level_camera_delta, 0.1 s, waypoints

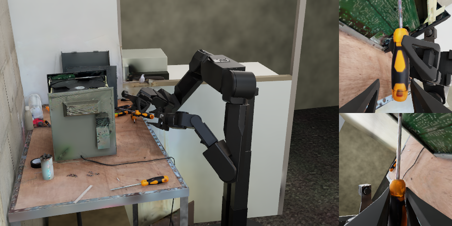R -139 639 1748, -5 18 -98, -54 82 18, 22. L -89 669 1768, -89 10 45, 16 -86 49, 47. Base. Camera 783, 0 34 94, 100 0 0

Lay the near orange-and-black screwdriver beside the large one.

R500500500501499500478 L498498507500502500489 B500500500
